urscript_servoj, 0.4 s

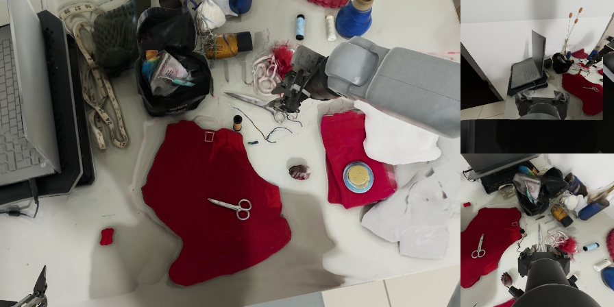R joints 34 49 -108 80 80 -19 -21, 565 -177 58, 22 36 -91, 86 -50 1, 31. L joints 117 -69 -73 -137 -23 34 32, 292 337 208, 78 -20 -59, -26 -97 -1, 89. Camera 159 -9 1215, 25 -5 -97, -18 -98 0
servoj([0.6009, 0.8578, -1.8883, 1.3908, 1.3994, -0.3252, -0.3609]) # right
rq_move(167) # right
servoj([2.0404, -1.2111, -1.2766, -2.3843, -0.4086, 0.5927, 0.5649]) # left
rq_move(0) # left

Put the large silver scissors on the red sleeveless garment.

servoj([0.5535, 0.8948, -1.8772, 1.3406, 1.4047, -0.2983, -0.3633]) # right
rq_move(168) # right
